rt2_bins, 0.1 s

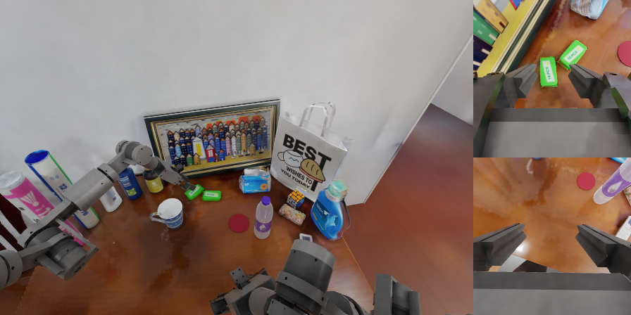R 298 7 206, 37 21 -91, 49 -87 0, 74. L 747 216 98, 32 -39 -86, -77 -63 0, 51. Base. Camera 104 0 860, 73 1 -69, 0 -100 -1

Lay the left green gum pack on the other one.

0 128 128 128 128 128 128 0 126 129 119 128 129 125 0 128 128 128
